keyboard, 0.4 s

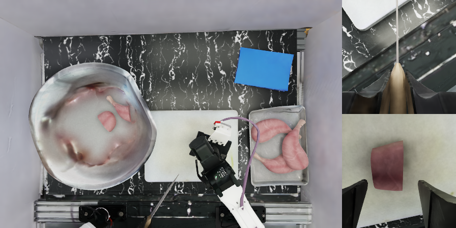R 135 783 -154, 12 95 29, 95 -3 -32, 75. L -93 748 -428, 41 64 65, 84 1 -54, 20. Camera 852, -1 100 -2, 100 1 0

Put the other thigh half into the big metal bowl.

R> d1 f25 L> x20
